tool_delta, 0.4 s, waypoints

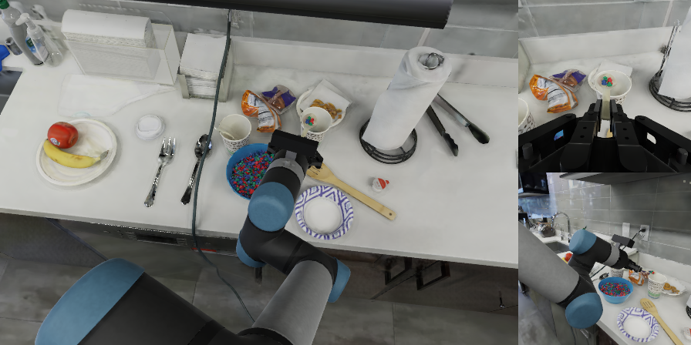R 101 754 473, 28 52 81, 94 0 -33, 9. Camera 950, 0 89 46, 100 0 0

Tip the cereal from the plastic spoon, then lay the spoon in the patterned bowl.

R505500509494500503491
